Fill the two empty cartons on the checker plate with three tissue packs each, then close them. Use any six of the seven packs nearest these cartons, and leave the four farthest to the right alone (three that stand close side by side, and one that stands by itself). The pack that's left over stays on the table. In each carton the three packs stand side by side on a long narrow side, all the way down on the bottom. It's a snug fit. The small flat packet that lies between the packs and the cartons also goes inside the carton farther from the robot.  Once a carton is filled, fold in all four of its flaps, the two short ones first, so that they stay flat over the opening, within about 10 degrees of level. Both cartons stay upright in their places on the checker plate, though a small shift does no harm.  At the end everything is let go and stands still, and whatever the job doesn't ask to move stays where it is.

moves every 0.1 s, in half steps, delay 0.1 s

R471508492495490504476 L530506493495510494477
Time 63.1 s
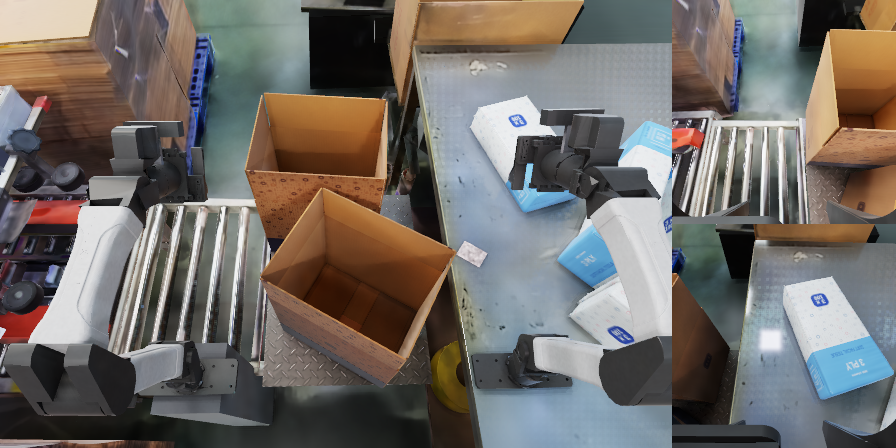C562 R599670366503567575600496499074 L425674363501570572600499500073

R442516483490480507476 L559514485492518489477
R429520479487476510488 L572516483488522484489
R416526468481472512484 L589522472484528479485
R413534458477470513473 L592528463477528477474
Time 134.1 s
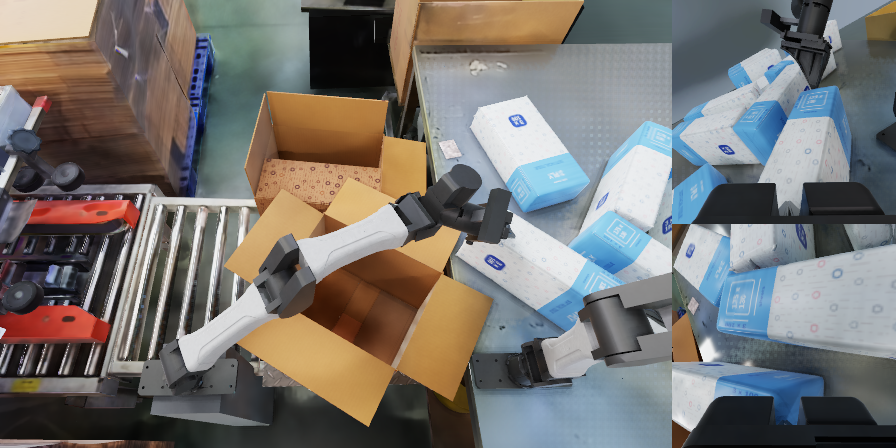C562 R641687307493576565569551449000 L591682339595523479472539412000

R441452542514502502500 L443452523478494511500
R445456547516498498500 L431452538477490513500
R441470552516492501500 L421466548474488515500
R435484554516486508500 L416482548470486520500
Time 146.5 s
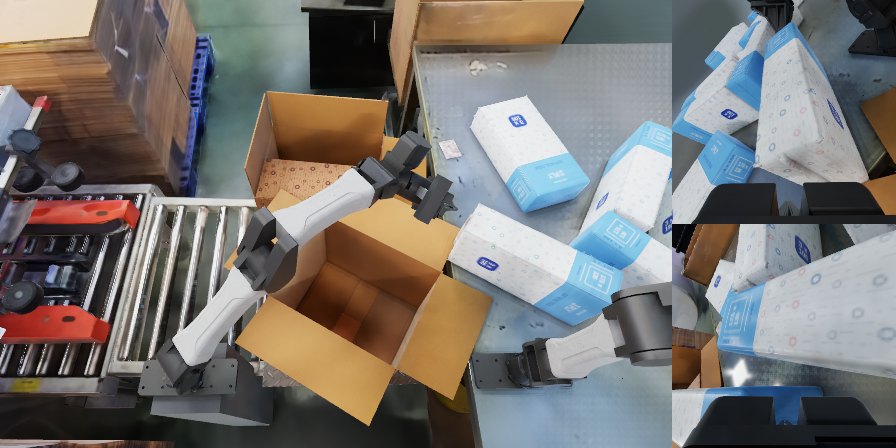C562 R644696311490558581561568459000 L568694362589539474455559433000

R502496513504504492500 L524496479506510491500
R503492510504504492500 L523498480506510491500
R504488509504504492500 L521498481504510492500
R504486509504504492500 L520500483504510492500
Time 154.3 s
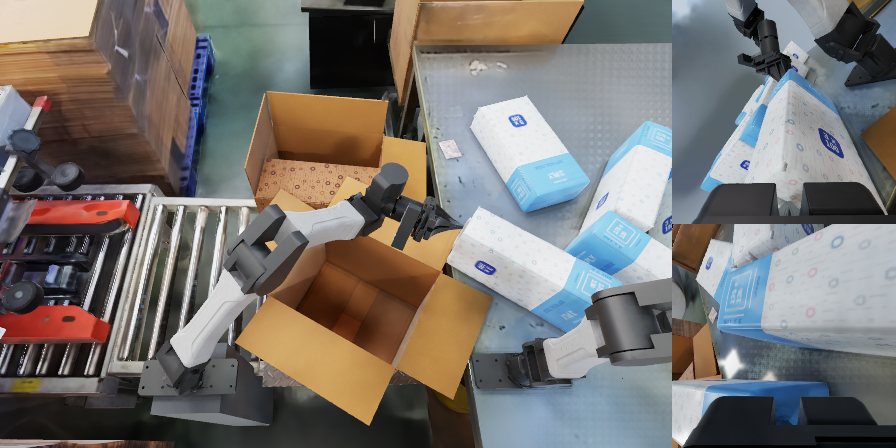C562 R638695309489565576563564455000 L570695352591507460470578445000

R502502496
R503502498 L502504499
L502504499
L502504499
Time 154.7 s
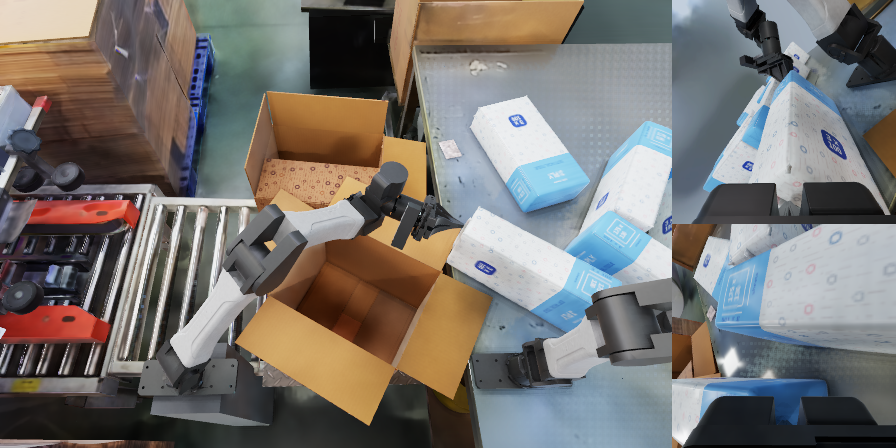C562 R638695308488566575563563454000 L570694352591507460471579446000

L500504500
R504500502 L500504500
R504500502 L500504500
R504500502 L500504500
R504500502 L500504500
R488500501499510506500 L510504497485496506500
R472500503498520511500 L520504493470494513500
R458496507500520520500 L526502475471498512500
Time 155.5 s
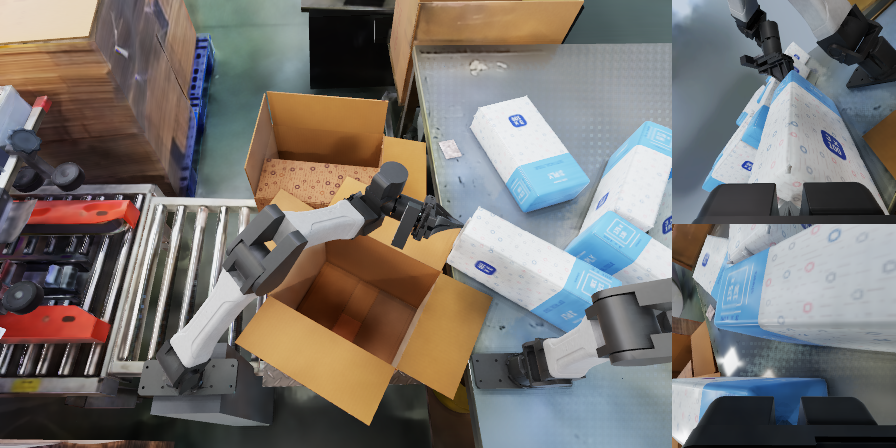C562 R638695308489566574561564452000 L570694352591506460470576442000

R447492513502516526500 L528504464479504509500
R439484519507510535500 L527512447488510507500
R431478525511510542500 L532506433492514503500
R421468528512510546500 L535490421498520497500
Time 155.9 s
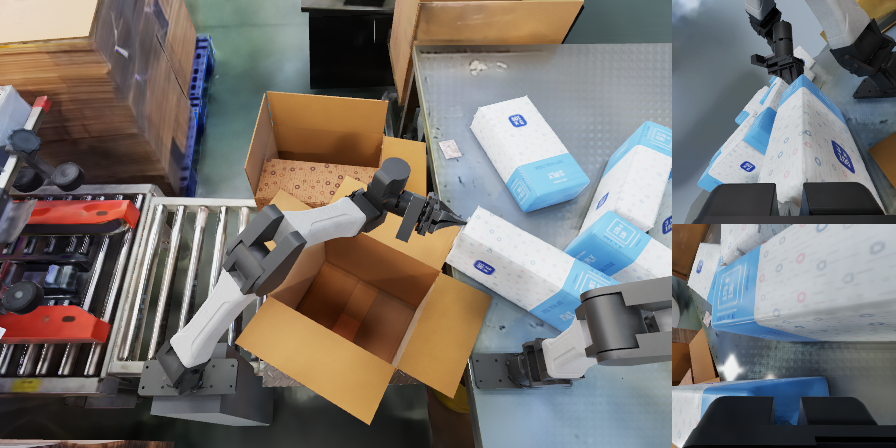C562 R636695308492567574558564449000 L571691352592505460469572438000

R411458532515510554500 L539474405501524494500
R416456531515510549500 L539454413506524488500
R420452530515512546500 L537432419511522484500
R422446529514512545500 L538426418512520483500
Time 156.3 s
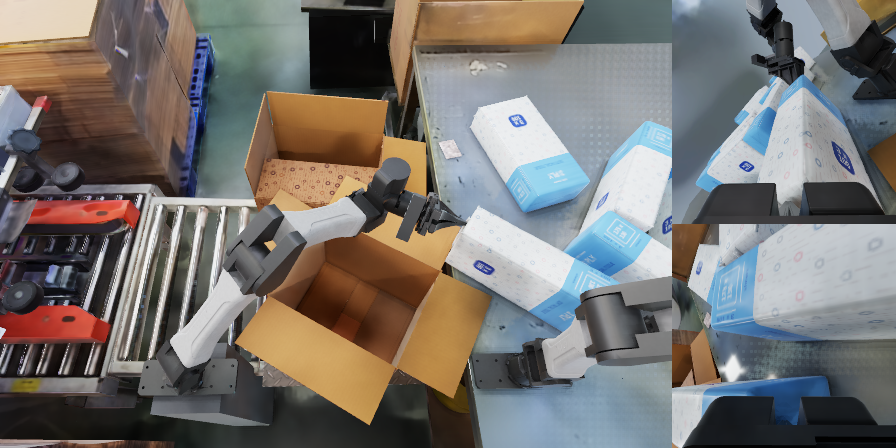C562 R636695308492567574556564448000 L571691352592505460469571437000

R425442527513512540500 L540418417513520480500
R425436527513512540500 L542412413514522479500
R425430530513512538500 L542406410516522478500
R423428531514510535500 L541402409516522478500
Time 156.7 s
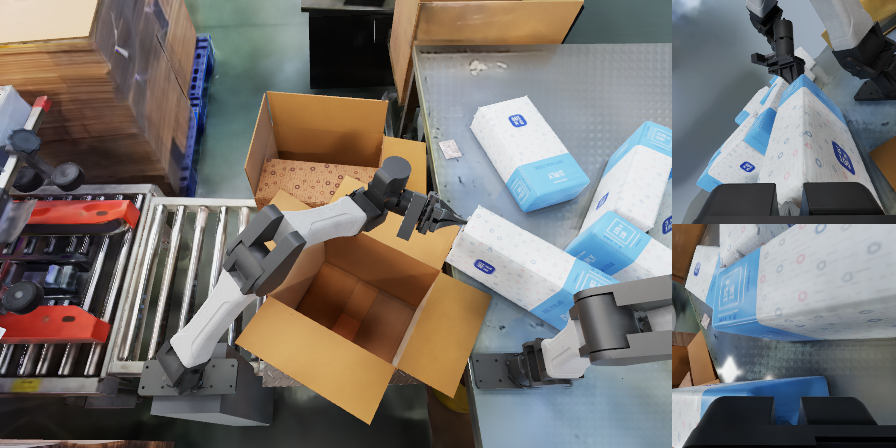C562 R636694307494568573557562446000 L571690352592504460469571437000

R420430533513510533500 L539404403516524478500
R418432534511506532500 L535408401513526480500
R415434537512502529500 L532410400511526482500
R401444542513494533500 L520416404508528484500
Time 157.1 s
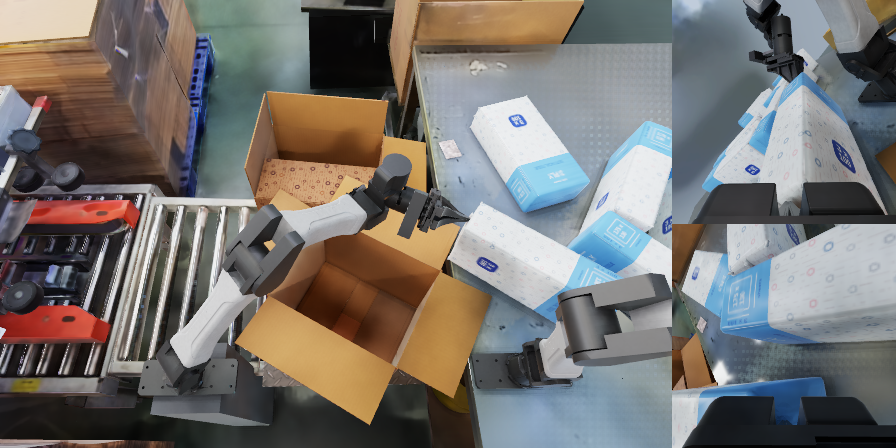C562 R636689307500571571560557443000 L572687352592504460470572438000

R388452547515490536500 L510422410506528488500
R378460555516484538500 L492428426501528492500
R372462559516482538500 L476440438498528497500
R358462565521476544500 L466454438493530500500
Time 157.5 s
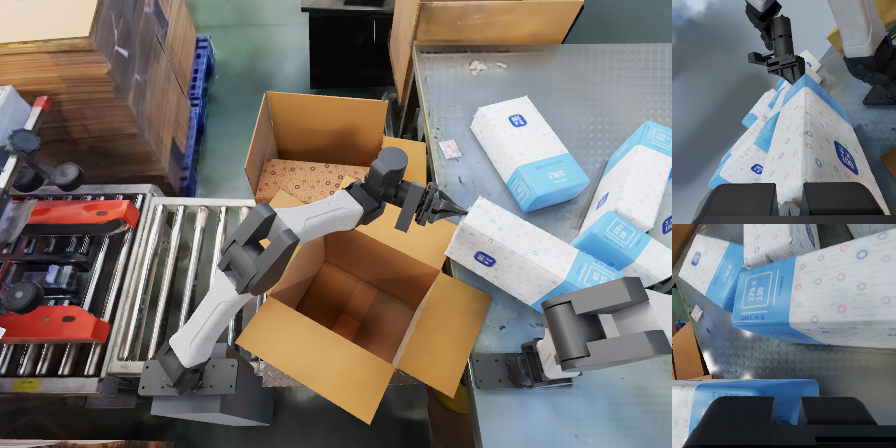C562 R633687310499574568569550447000 L569683355592503461471572437000

R350460566525474549500 L459470436488530504500
R370464553523484550500 L479480423490530503500
R371460555525478553500 L477486427488530504500
R369456562529472555500 L469488433486530505500
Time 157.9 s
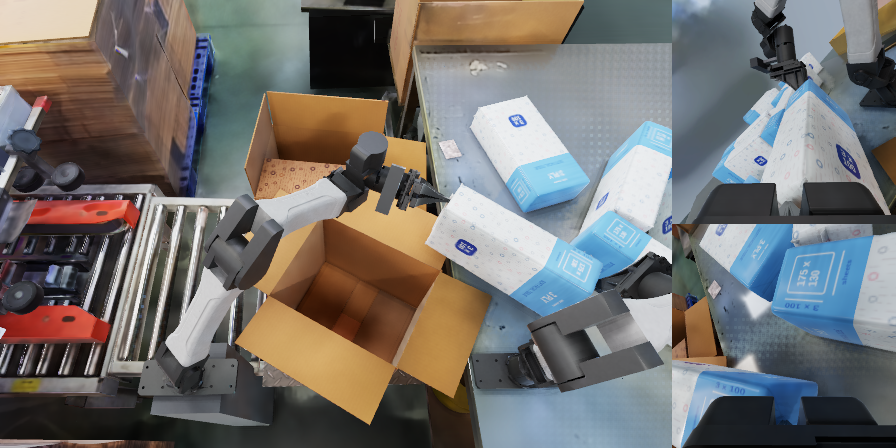C562 R624687315487574566576550458000 L560680360592503461470568433000

R358454570535462556500 L457488443485528506500
R373454558533474557500 L475482434488528504500
R381450558536474558500 L478480434488526504500
R386448561538470557500 L477480437488524504500
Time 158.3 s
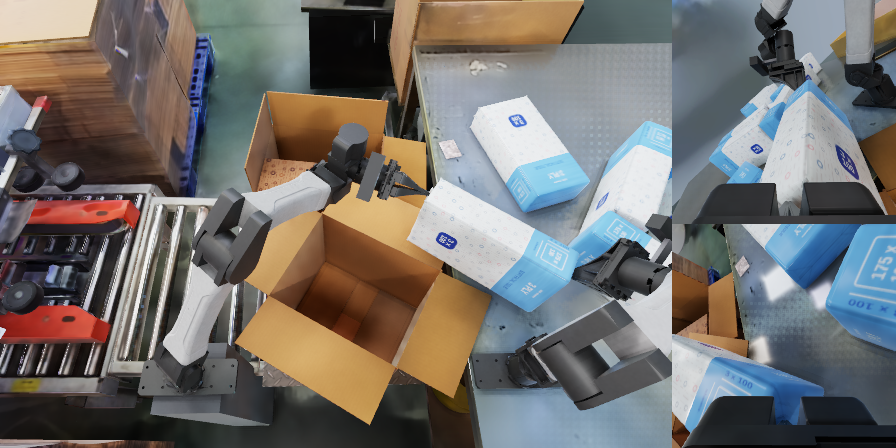C562 R615687321472571564580555474000 L550681365592503462468561427000

R378448570541460557500 L465486447486522505500
R370444571543456560500 L459486453484522505500
R374442568545456559500 L461488455484520505500
R380440566546456558500 L464488452484520505500
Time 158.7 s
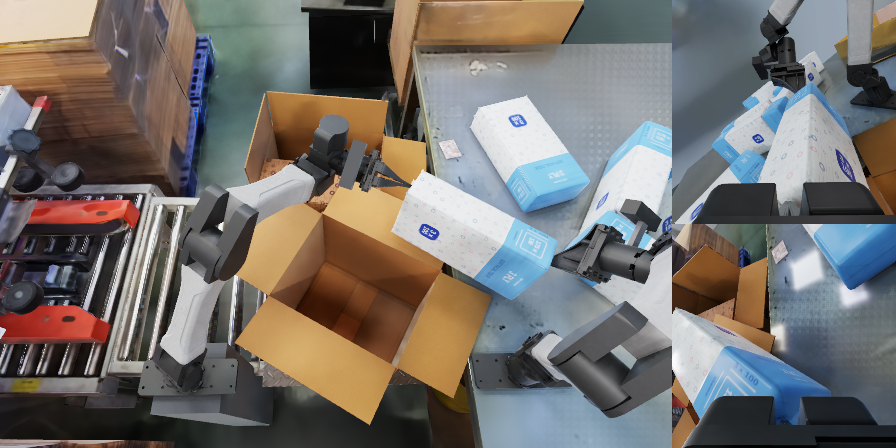C562 R606687328454564561580560497000 L540681370594503465469555422000

R386440564545456556500 L468488451485520504500
R389440562547454552500 L471488452484520502500
R392438559549454551500 L473488451486518501500
R392438557551452547500 L475488451486518501500
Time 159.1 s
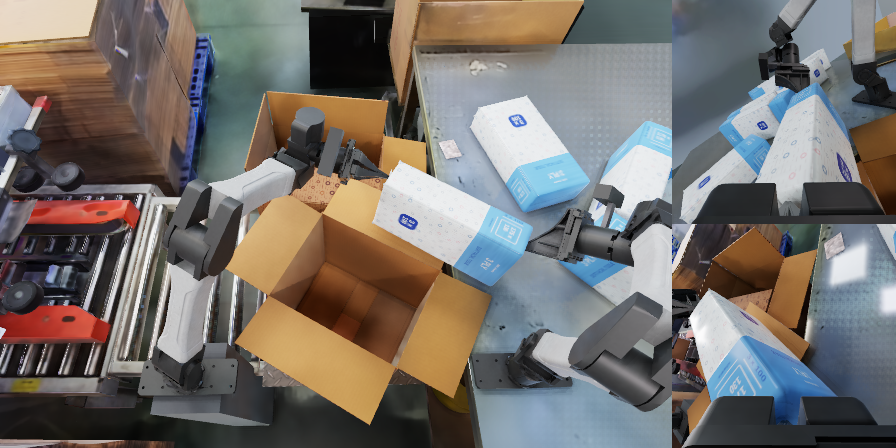C562 R596687336436554555573565521000 L528682376595504470472547416000

R393440554551450544500 L481484454492518499500
R393442551553448543500 L483478458495518496500
R395444550556446541500 L485480456495518496500
R396444549558446537500 L485484454493518498500
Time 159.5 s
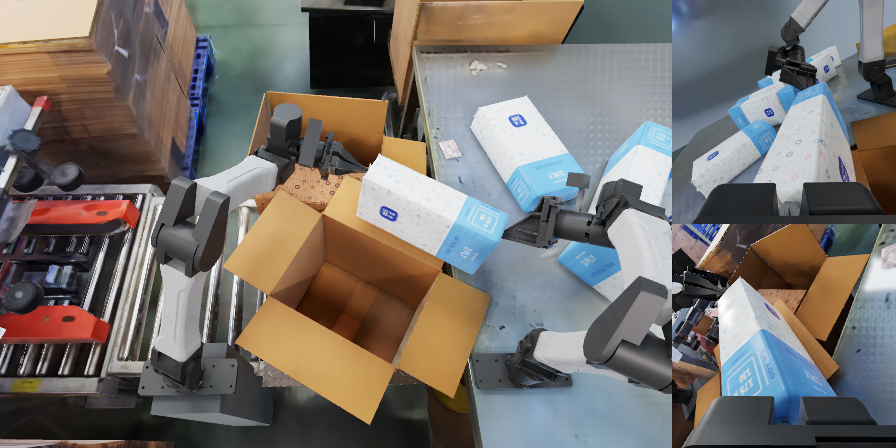C562 R586689343423545545563565543000 L517683382597504478478540411000

R399444549561446534500 L486488455493518498500
R402444549563446533500 L491490454495518496500
R406444548561448531500 L492494453493518498500
R415446544559454528500 L503500450495520496500
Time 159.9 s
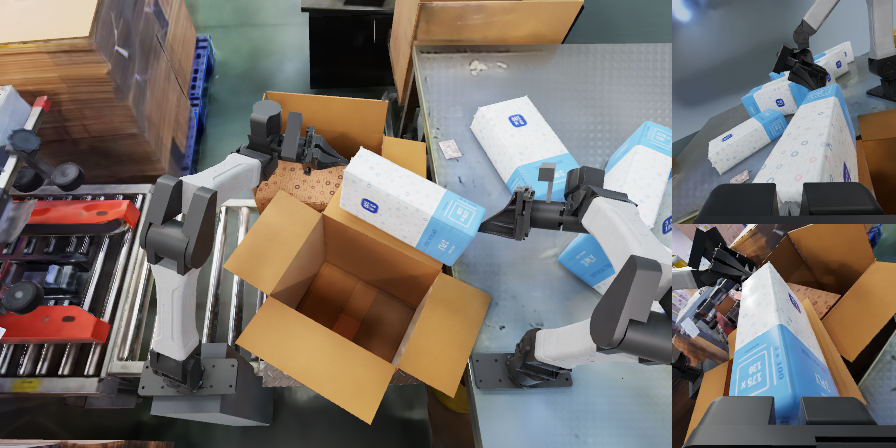C562 R576691348413537533550560563000 L507684387599504486485536408000

R422448539555458526500 L510502450498522497500
R439460529544468525500 L528510438496526498500
R453470521534474522500 L545516431496528498500
R464472515527480519500 L548528428492528499500
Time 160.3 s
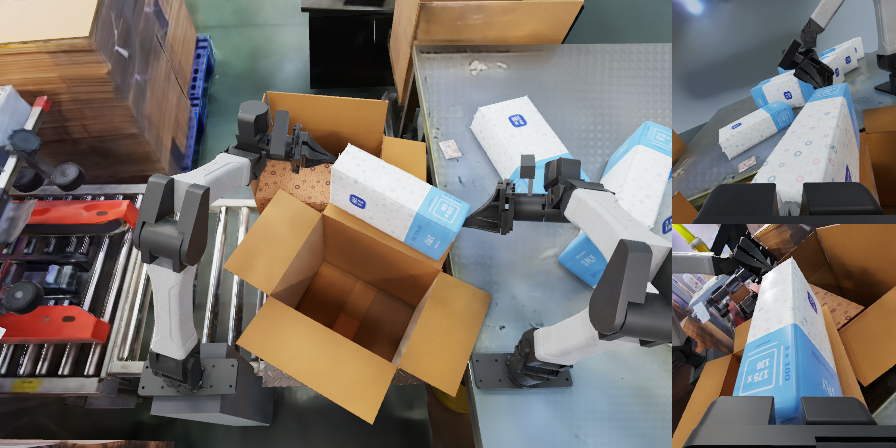C562 R570693351409533525541554573000 L501686391599505491490534407000

R470476513525482516500 L548538431487526500500
R473478511520486513500 L539536445490522500500
R478480507516488511500 L533532460493516500500
R481484504513490508500 L527532472494510502500
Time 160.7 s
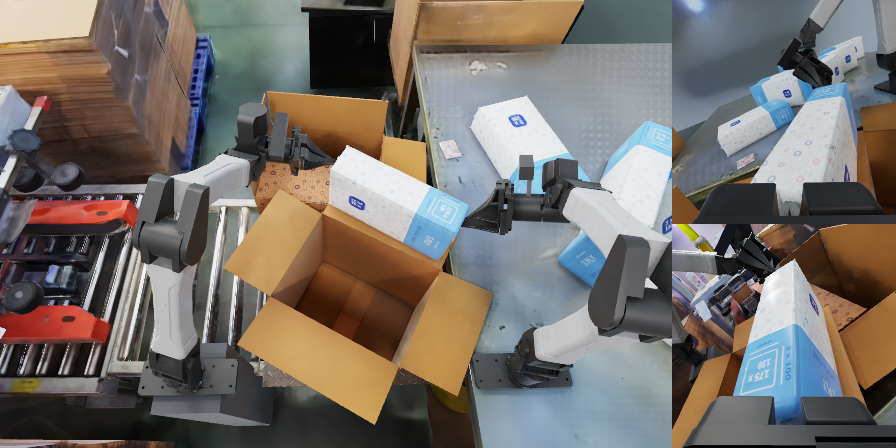C562 R570694352409533525539553575000 L501688390599505491490533406000

R484488505510490507500 L520532483494506502500
R484488505510492507500 L518532484494506502500
R490488500509492506500 L510530487497506502500
R496488498509492506500 L504528492497504502500
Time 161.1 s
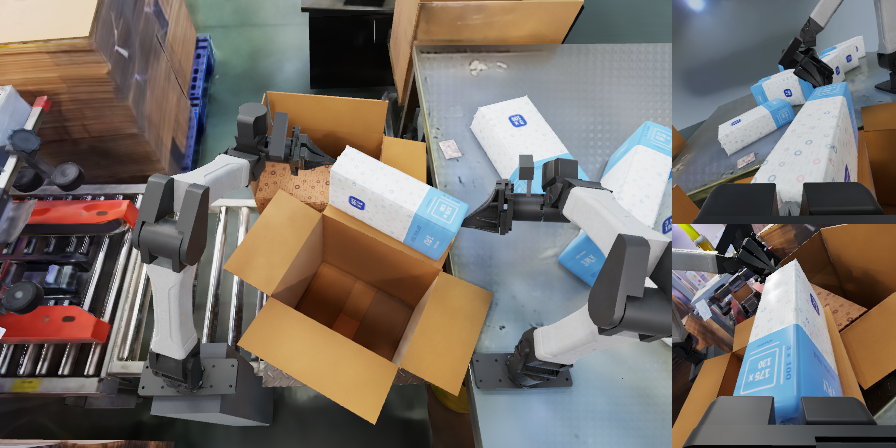C562 R571694352409533524539553575000 L501688390599505491490533406000

R501488494508492507500 L501526494497504502500
R502488493505494506500 L499524498496504501500
R504488492503496508500 L494522502494502502500
R506488491502498506500 L492520506
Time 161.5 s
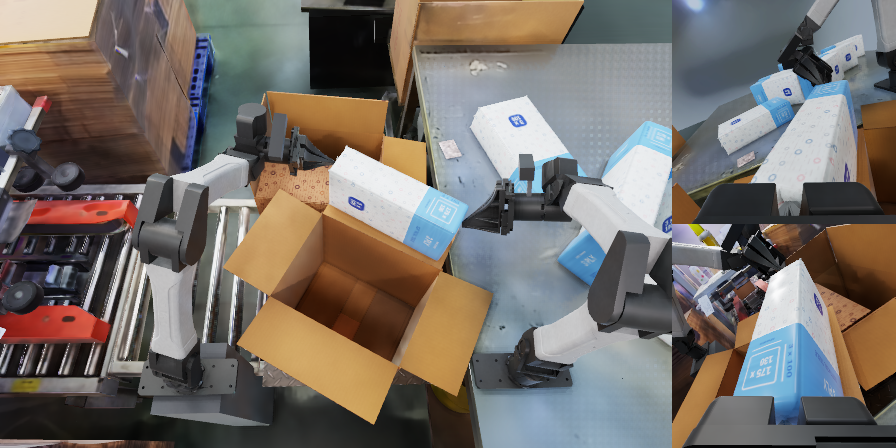C562 R571694351408533522537551577000 L500688390599505491490533406000

R508490491502498506500 L492520506
R506490491502498506500 L490520507
R501492494502498506500 L494522505
R498492497502498506500 L495526504
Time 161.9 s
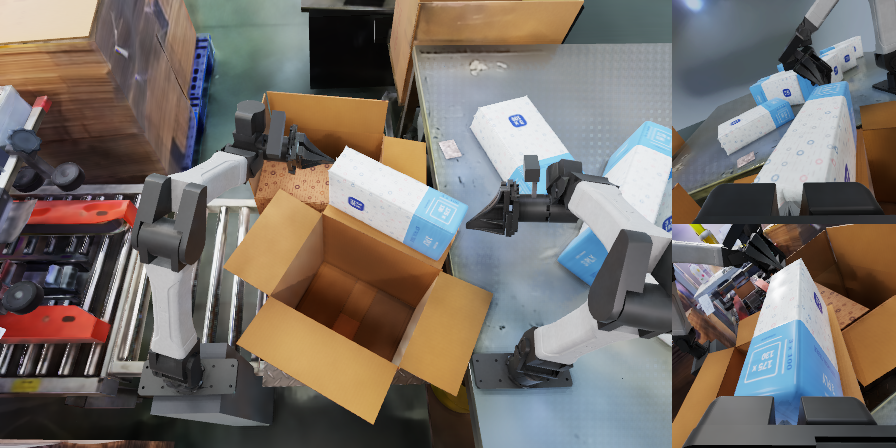C562 R573693350408533523537551577000 L499687391599505490489533406000

R496492498502498506500 L498528504
R496492501502498506500 L498528504
R497492502503498508500 L499528506
R497494502502500506500 L499526506
